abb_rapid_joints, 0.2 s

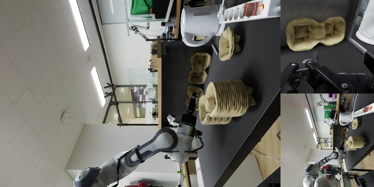R joints 57 42 -38 -128 -120 136 -8, 621 39 108, 84 -46 -27, -45 -89 11, 82. Camera -30 -588 298, 73 68 11, 7 9 -99
MoveAbsJ [57.5,41.7,-38.2,-128.4,-120.0,136.3,-8.2], vmax, fine, tool0;
g_MoveTo 81.8;

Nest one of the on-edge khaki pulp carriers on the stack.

MoveAbsJ [48.4,48.0,-35.5,-119.3,-138.9,139.7,1.7], vmax, fine, tool0;
g_MoveTo 82.2;
